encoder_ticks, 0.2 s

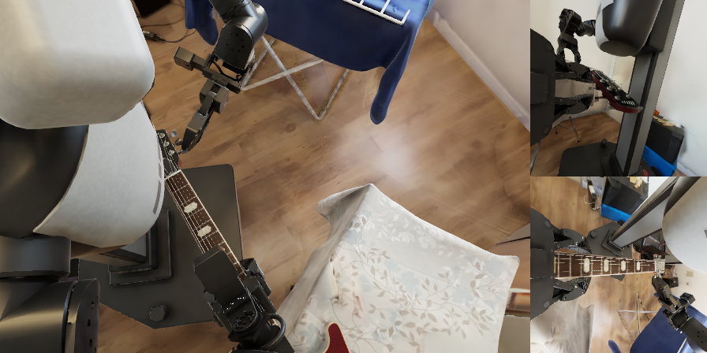R joints 8 -96 18 -147 -19 16 52, 176 -176 28, -21 45 -87, 90 44 1, 51. L joints 127 120 79 -94 -90 -55 59, 99 125 -33, -56 -82 -11, -9 19 -98, 24. Camera 241 -220 749, 4 30 -95, 99 -13 0
2144,953,2257,371,1837,2229,2642,51,3489,3415,2944,973,1025,1422,2723,24

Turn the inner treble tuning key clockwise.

2144,953,2257,371,1837,2229,2642,10,3486,3414,2947,973,1029,1418,2720,24
